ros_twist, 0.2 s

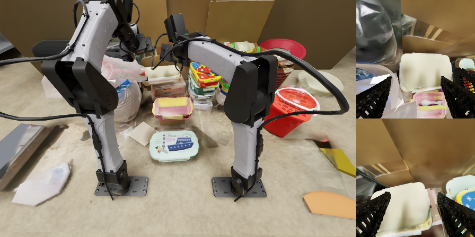R 525 28 270, 83 16 -53, 3 -97 -25, 93. L 492 179 291, 57 -10 -82, 16 -96 22, 93. Camera -86 1 553, 62 1 -78, 1 -100 -1

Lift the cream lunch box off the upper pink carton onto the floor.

right_twist: {linear: {x: 0.013, y: 0.008, z: -0.069}, angular: {x: -0.05, y: 0.14, z: -0.01}}
right_gripper: {position: 0.094}
left_twist: {linear: {x: 0.033, y: 0.001, z: -0.075}, angular: {x: 0.00, y: 0.10, z: 0.01}}
left_gripper: {position: 0.094}
